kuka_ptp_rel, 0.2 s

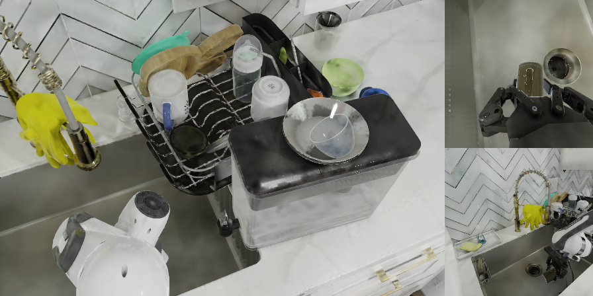R joints 20 44 17 -109 24 146 61, 433 412 -202, -30 32 -90, 76 65 -2, 67. Camera 259 7 832, 51 27 -82, 46 -89 -1

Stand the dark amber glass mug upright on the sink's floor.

PTP_REL {A1 8.31, A2 -2.38, A3 -6.54, A4 -0.76, A5 -6.15, A6 0.74, A7 9.49}
GRIP(27.4)
